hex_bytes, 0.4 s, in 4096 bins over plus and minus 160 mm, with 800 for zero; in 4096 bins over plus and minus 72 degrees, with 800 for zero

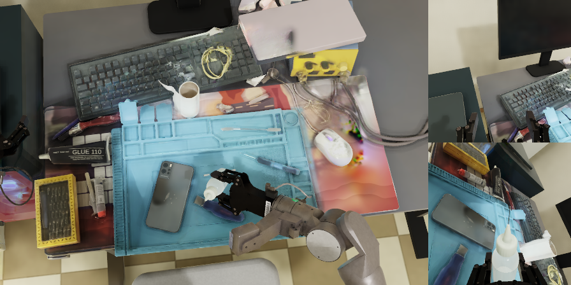R 6 956 241, -81 38 45, 6 -70 71, 36. L -396 822 333, 16 27 95, 99 -2 -17, 70. Camera 1058, 0 94 33, 100 0 0

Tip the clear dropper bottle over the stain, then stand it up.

6B374661C77C847B75AC8800800800800800800000
